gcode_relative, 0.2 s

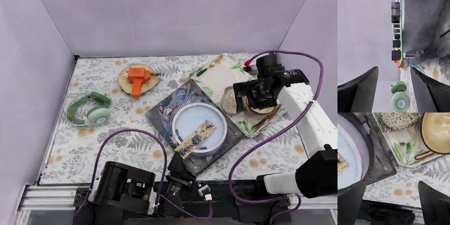R 290 -266 179, 40 7 -91, 16 -99 -1, 84. L 122 5 96, 92 -39 -3, -5 -3 -100, 52. Camera -127 25 847, 51 2 -86, 0 -100 -2

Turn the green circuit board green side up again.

T1 G91 G1 X0.0 Y0.0 Z0.0 A0.0 B0.0 C0.0 S84.5
T2 G91 G1 X8.4 Y-4.7 Z-1.4 A0.4 B0.3 C-0.9 S52.2
